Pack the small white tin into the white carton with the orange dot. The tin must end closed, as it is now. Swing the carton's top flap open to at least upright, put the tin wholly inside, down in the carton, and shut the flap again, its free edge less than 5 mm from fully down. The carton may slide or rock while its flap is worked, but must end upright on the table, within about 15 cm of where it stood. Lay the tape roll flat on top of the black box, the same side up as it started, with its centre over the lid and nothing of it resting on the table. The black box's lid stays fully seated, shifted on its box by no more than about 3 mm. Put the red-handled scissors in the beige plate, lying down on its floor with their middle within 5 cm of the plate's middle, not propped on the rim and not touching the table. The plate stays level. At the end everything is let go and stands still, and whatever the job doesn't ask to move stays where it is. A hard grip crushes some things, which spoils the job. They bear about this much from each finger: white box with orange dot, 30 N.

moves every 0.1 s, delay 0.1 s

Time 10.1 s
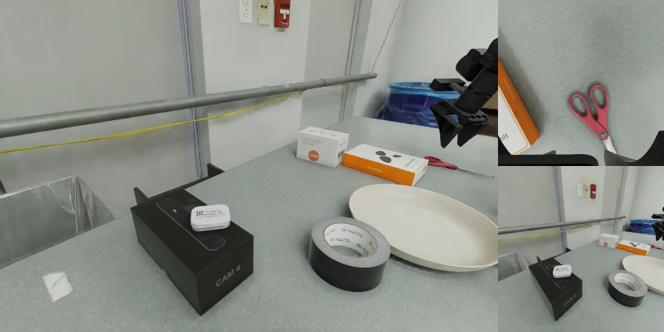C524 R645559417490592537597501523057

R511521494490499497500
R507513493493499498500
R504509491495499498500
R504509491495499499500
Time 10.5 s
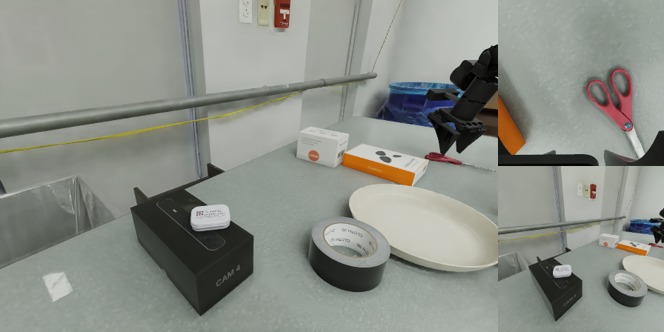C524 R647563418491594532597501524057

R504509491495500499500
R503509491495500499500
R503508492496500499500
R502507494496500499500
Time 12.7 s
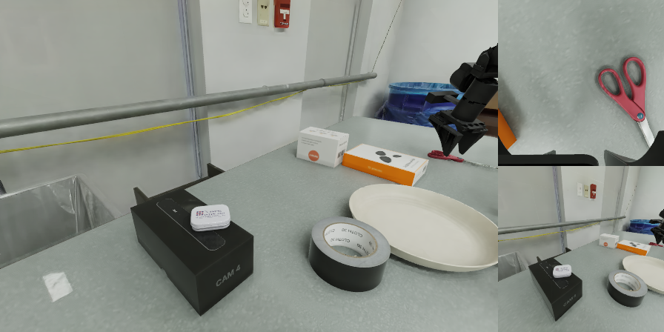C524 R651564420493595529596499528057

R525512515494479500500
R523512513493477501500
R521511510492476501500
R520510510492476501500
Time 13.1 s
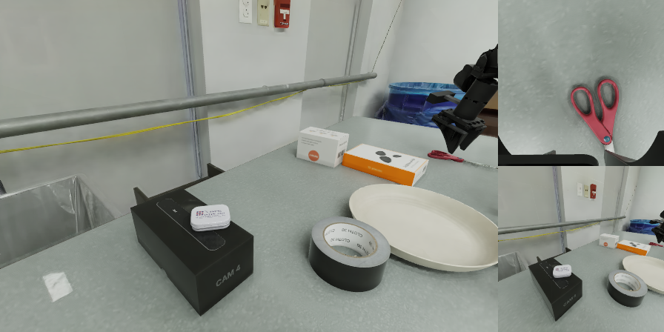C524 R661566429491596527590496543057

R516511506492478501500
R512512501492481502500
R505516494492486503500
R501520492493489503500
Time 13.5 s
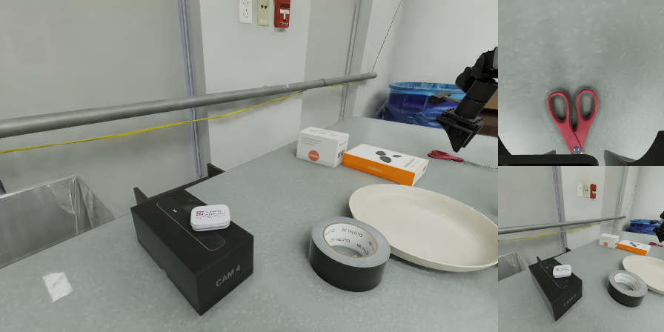C524 R668567435489597522581496559057

R497522491494493503500
R495523493496495503500
R495522495497497503500
R495523496498498503500
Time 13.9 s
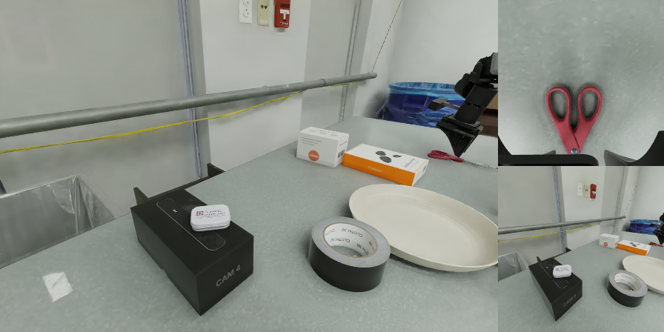C524 R669571435487597518577498564057

R495522495498499503500
R495520494497499503500
R495517494497499503500
R495514495497499503500
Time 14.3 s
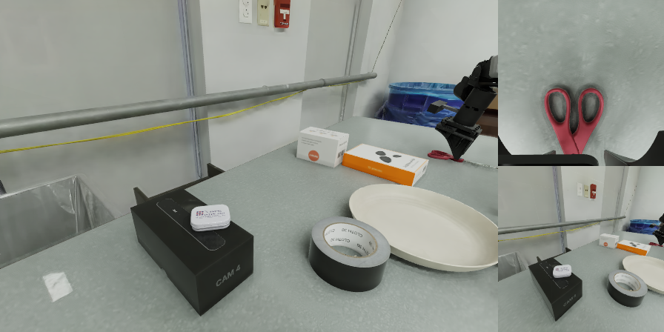C524 R669573435487597518576498565057

R495513495498499503500
R495512495498499503500
R496511495498499502500
R497508496
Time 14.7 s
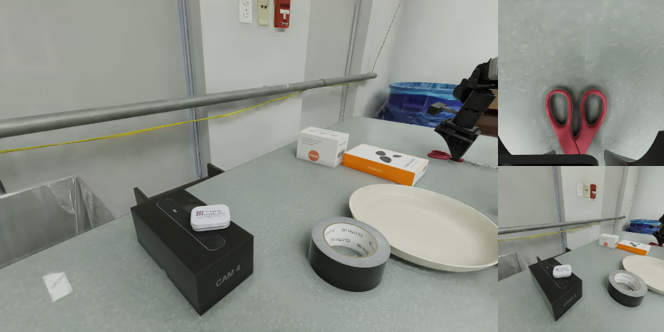C524 R668575434485597517576500565057

R499504498
R499503499
R499503499
R499499499
R499495499
R499495499
R499495499
R499495499499500500489
R499495499499500500489
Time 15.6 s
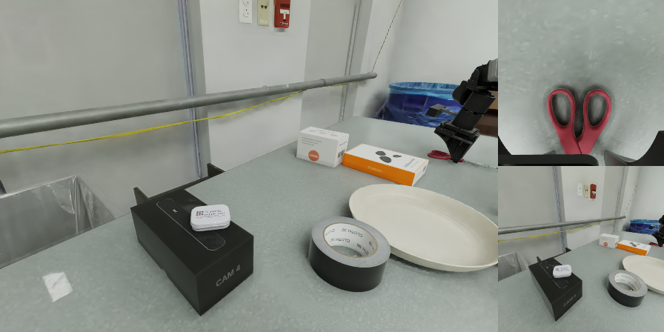C524 R668576434485597517576501565054

R499495499499500501487
R499495500500500500495
R500495502500501500486
R500496502
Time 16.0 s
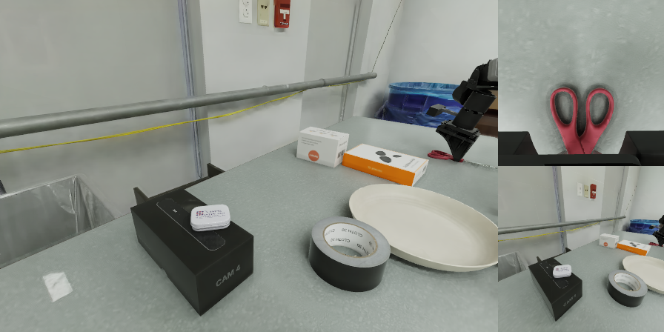C524 R668575433484598515576502566032

R500496502501501500488
R500498501501500500494
R500499500500500500487
R500499500500500500488
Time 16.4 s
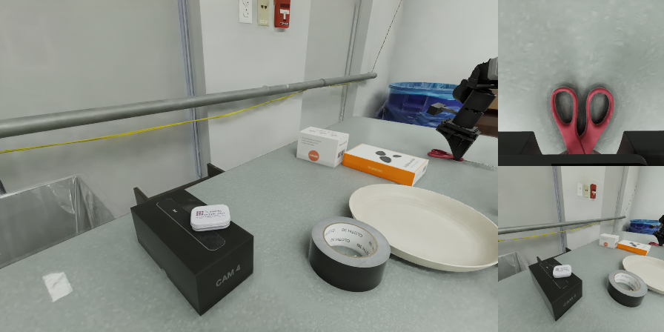C524 R668574433484597516576502566027

R500493499500500500484
R500487499500500500485
R499473499501500500482
R499460500501500499482
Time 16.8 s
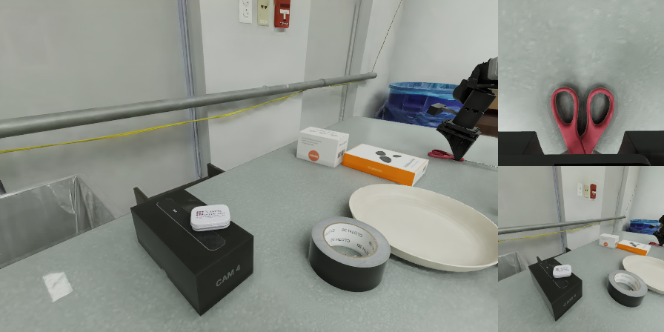C524 R668574433484598514576503566025

R491452494502500499476
R484448487502500499476
R472449473502501499476
R460450465
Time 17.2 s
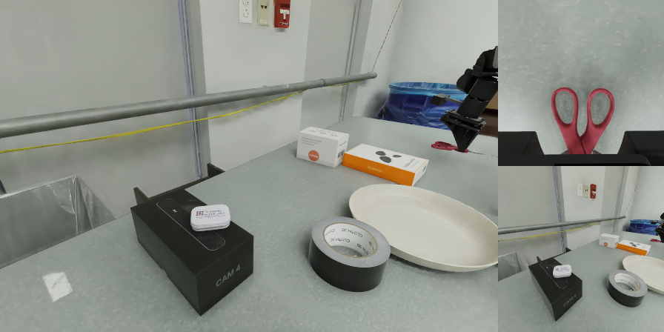C524 R666565430484598514576503565025

R451458460502498499490
R450466463504497498490
R450479463505496498490
R451488461505496498490
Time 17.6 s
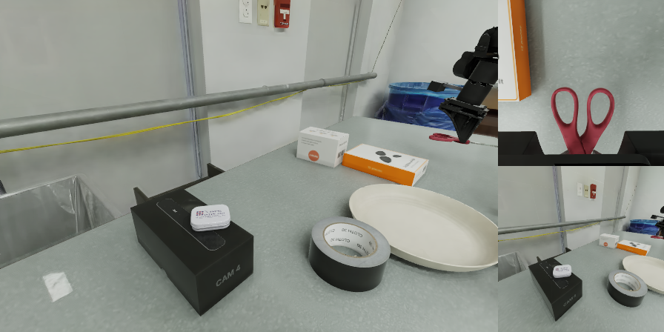C524 R652554417482598511574506567025

R451492461505496498490
R451493462506496498490
R451492464507496499490
R450493463507496499490
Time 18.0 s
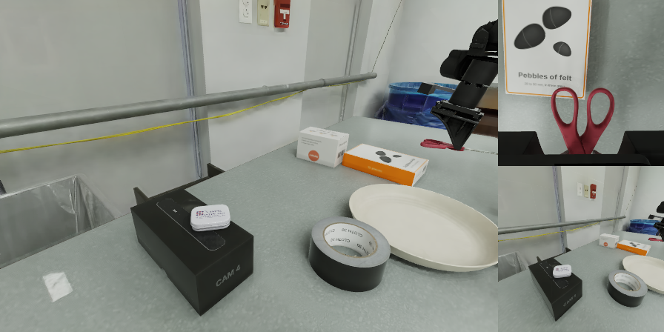C524 R633553399482598508567506574025

R450493463507496499490
R450495462506496499490
R450496461506496500490
R450496460505497500490
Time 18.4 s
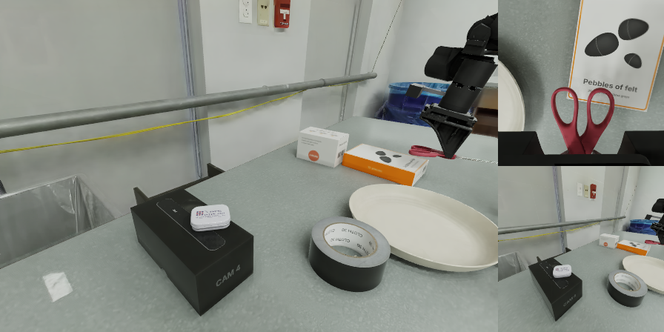C524 R618553386481598508561505579025

R450497459505498500490
R450497459505498500490
R451497459505499500490
R452497459504499501490
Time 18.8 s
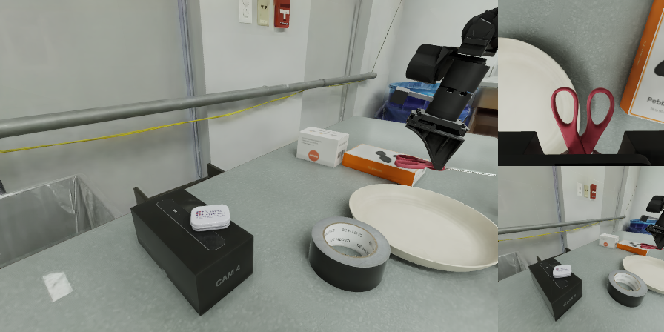C524 R598553369481598507552503585025

R453497461504499501490
R454498461504500501490
R460503468504501501490
R465509477504502501490
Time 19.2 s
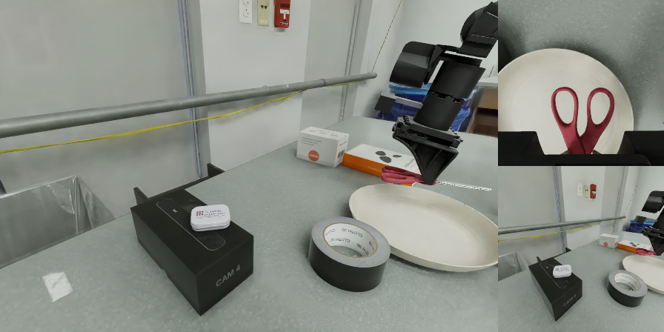C524 R583553353481598507545503589025

R475519490504503502490
R483526499504503502490
R490528504504503502490
R496530504504502501490
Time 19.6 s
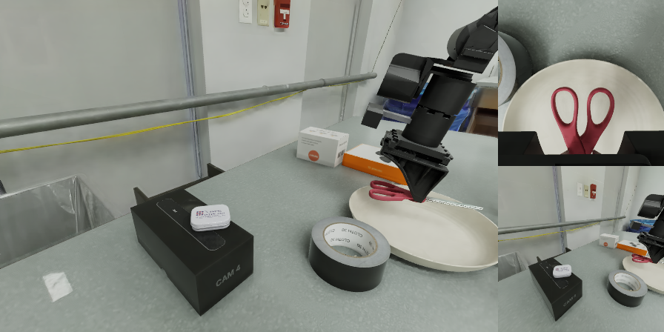C524 R575559347481598507545502589025

R498527504503502501490
R497522505503501502490
R496518505504501502490
R496516505503501502490
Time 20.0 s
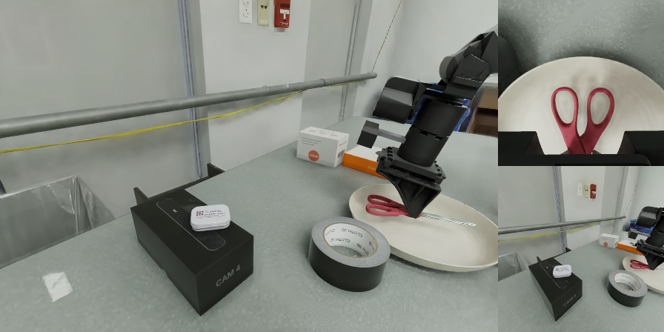C524 R576567347481598507546502589025

R497515504503501501490
R498515503
R500511503
R501507502
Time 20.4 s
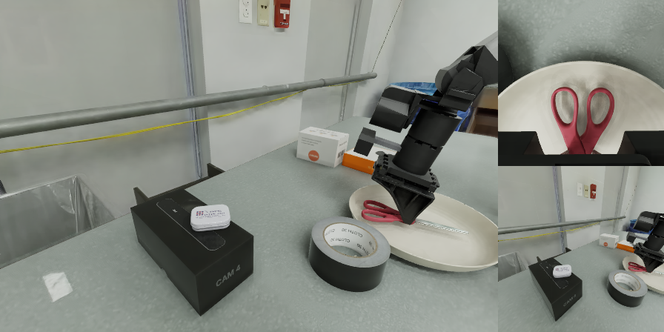C524 R575571348480598508547502588025

R501504502
R501503502
R501503502
R502503501
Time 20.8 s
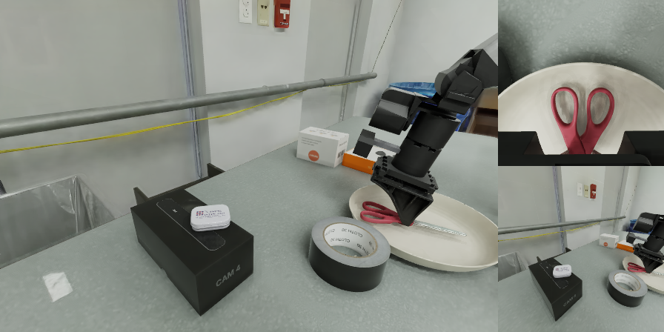C524 R574571348480598509547502588025

R502503501
R501502500
hold
hold
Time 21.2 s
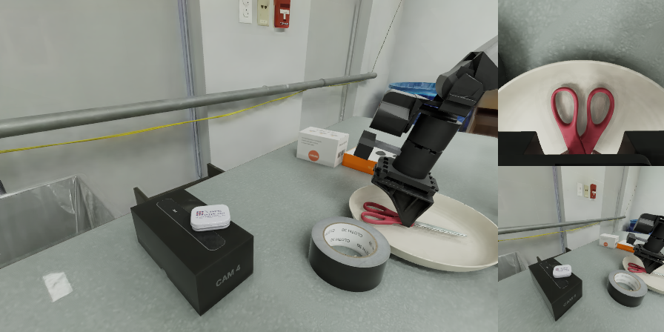C524 R575572348481598510547500588025

hold
hold
hold
R501500500500500500514
R501500500500500500507
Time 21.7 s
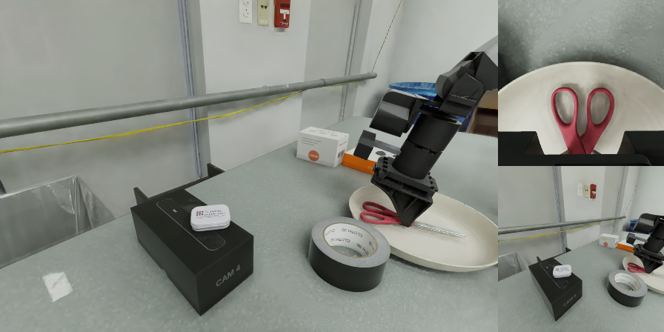C524 R575572348480597511547500588025

R501499500500500500518
R500499500500500500506
R500489500500500500509
R500479500
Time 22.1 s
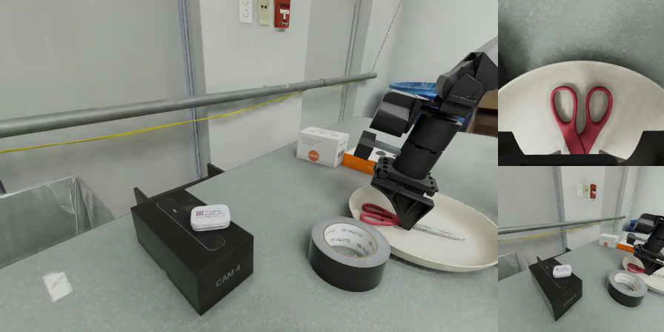C524 R575572348481598510547500588043

R500463501
R497448504
R496445515502499506500
R500451524503498508500
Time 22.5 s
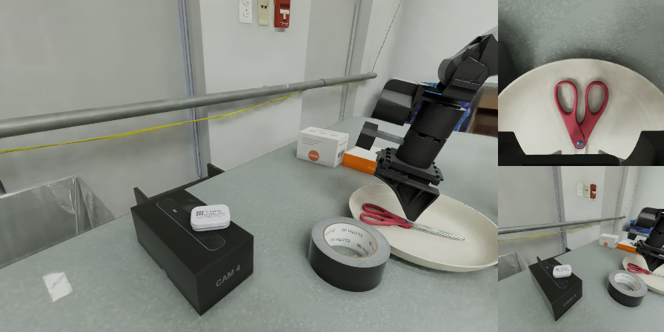C524 R575565348481598510547500588043

R507469539503497509500
R511482553503495511500
R508487563505493515500
R501487570507490519500
